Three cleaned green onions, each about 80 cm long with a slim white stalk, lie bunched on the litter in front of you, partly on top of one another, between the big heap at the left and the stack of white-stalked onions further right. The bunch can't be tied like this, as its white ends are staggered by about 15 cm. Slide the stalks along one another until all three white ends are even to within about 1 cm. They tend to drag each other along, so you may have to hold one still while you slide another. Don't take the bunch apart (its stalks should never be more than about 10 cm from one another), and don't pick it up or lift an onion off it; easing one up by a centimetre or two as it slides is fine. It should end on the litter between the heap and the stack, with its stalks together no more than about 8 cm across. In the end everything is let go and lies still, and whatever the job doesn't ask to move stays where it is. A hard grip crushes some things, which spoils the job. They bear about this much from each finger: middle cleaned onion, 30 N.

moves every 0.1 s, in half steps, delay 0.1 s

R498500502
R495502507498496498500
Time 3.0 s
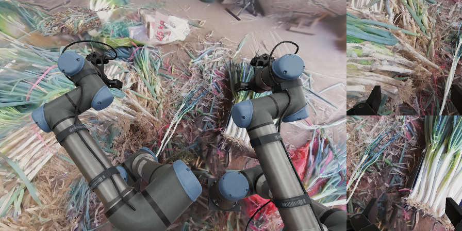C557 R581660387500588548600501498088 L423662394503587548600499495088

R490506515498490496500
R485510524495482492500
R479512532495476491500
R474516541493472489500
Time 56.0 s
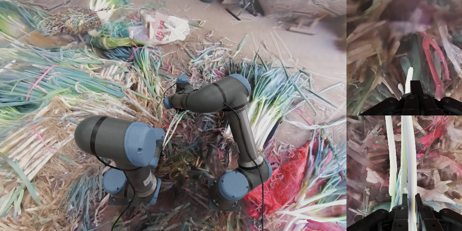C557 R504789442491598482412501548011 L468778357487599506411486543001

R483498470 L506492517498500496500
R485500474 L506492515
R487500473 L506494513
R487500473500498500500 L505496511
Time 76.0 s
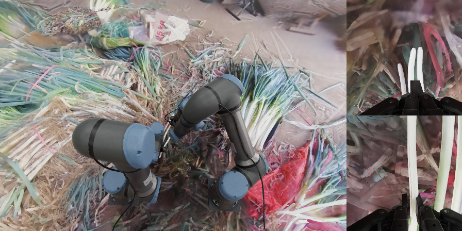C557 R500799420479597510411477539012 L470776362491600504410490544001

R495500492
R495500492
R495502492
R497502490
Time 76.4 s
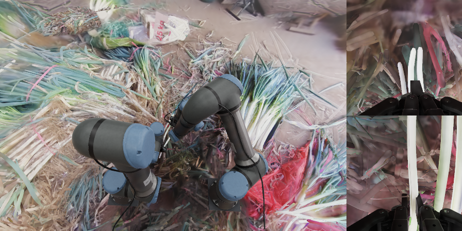C557 R499799420479597510411477539012 L470776362491600504410490544001

R497502490
R497502490
R500500500
R500500500
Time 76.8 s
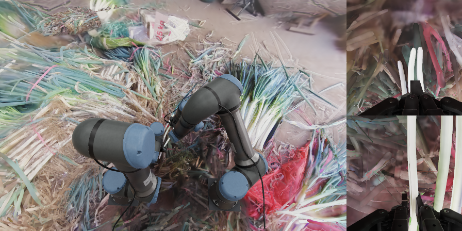C557 R499799419479597511411477539012 L470776362491600504410490544001

hold
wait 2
R500498502
R502498502
R502496502498500502490
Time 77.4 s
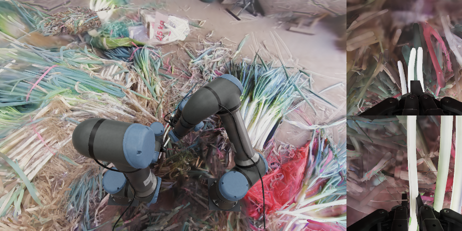C557 R499798419479597510411477539012 L470776362491600504410490544001

R502496502
R500496502496500502490
R500494502496500502490
R500494502494500503490
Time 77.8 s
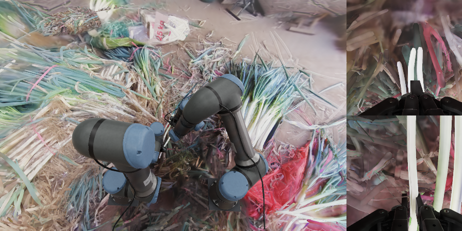C557 R499798419478597508411476540012 L470776362491600504410490544001

R500496502
R498496500
R498496498498500502490
R498496498
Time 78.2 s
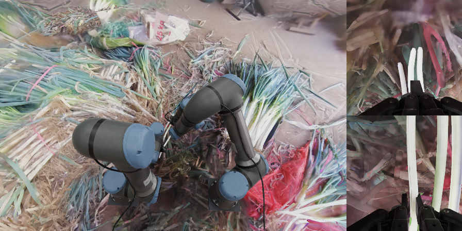C557 R499797419477597506411476540012 L470776362491600504410490544001

R500498496
R500500496
R497500494
R495500494
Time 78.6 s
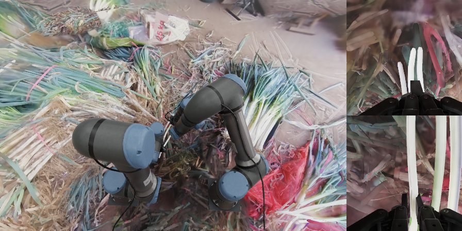C557 R499797419476597506412476540012 L470776362491600504410490544001

R498500496
R498500496
R498500496
R497500494
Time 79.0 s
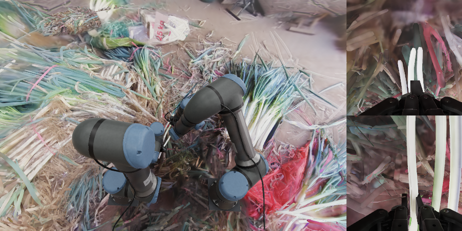C557 R499797418476597505412476540012 L470776362491600504410490544001

R497498494
R497498494
R496498496
R496500496
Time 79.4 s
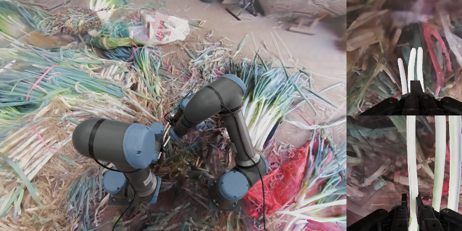C557 R498797417476597505412476540012 L470776362491600504410490544001

R495500494
R497500494
R497500494
R498500496
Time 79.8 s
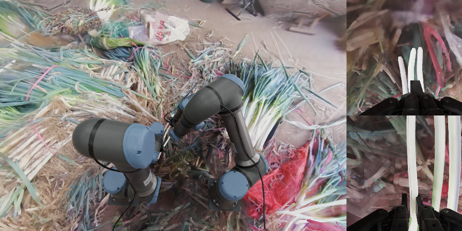C557 R498797416476597506412476540012 L470776362491600504410490544001

R497500494
R497500494
R497500492
R497500494
R495500492
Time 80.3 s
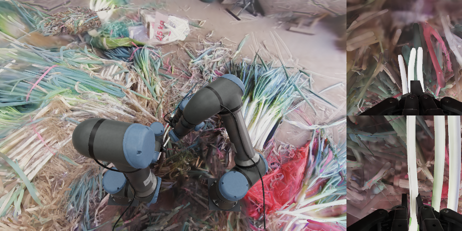C557 R497797416476597506412476540012 L470776362491600504410490544001

R497500494
R495500494
R497500494
R495502492
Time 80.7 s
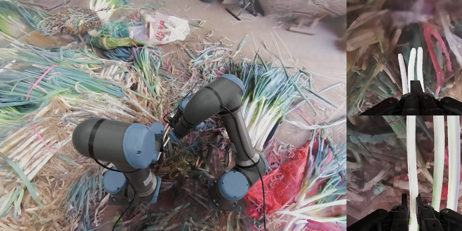C557 R497797415476597506412476540012 L470776362491600504410490544001

R495502491
R497502492
R500500500
hold
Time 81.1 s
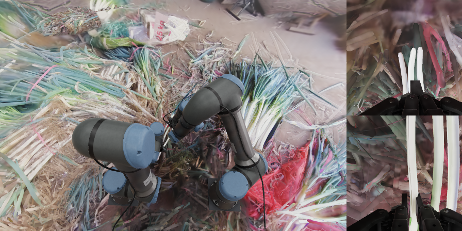C557 R497797415476597506412476540012 L470776362491600504410490544001

hold
hold
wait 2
R502498502496500502490
R502498502494500503490
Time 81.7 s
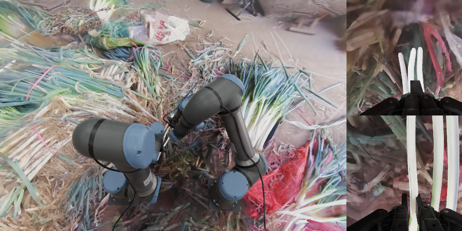C557 R497797415476597505412476540012 L470776362491600504410490544001

R500498502492500505490
R500498498
R498500496
R499502494
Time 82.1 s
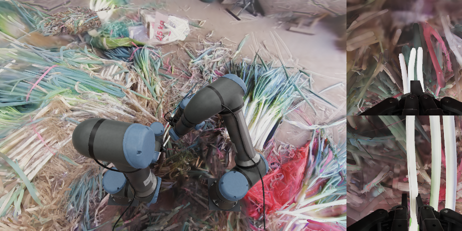C557 R497796415474596502412475541012 L470776362491600504410490544001

R497500494
R497500494
R495500492
R495500492
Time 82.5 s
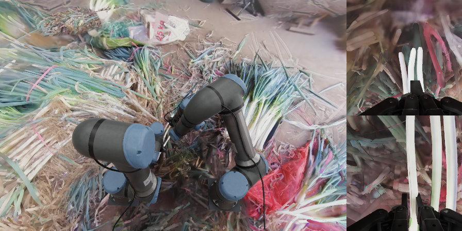C557 R497796414474597502412475541012 L470776362491600504410490544001

R495500492
R495500492
R495502492
R495500491
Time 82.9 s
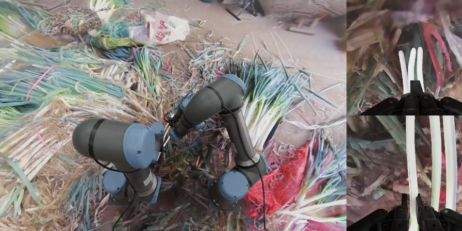C557 R496796414474597502412475541012 L470776362491600504410490544001

R495500492
R500500500
R500500500
hold
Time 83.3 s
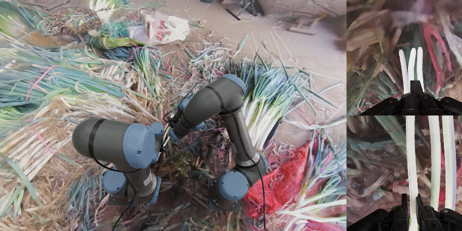C557 R496796413474596502412475541012 L470776362491600504410490544001

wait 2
R500502498502500500490
R500504498
R500506498504500498490
R500508498
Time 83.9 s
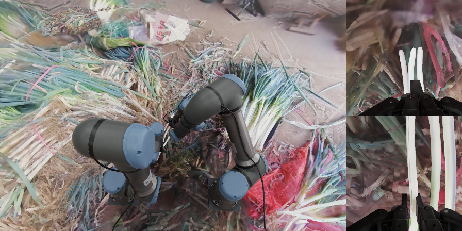C557 R496796414474596503412475541012 L470776362491600504410490544001

R500500500500500500490
R500500500500500500490
hold
hold
